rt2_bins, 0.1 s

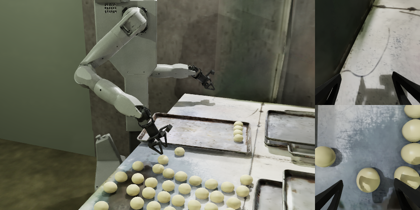R 152 -648 79, 50 -18 -84, -33 -94 1, 88. L 592 290 132, 77 6 -63, -4 -99 -14, 89. Base. Camera 71 -2170 881, 3 94 -34, 100 -3 0

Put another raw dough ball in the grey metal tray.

0 128 128 128 129 128 128 6 128 128 128 128 128 128 2 128 128 128
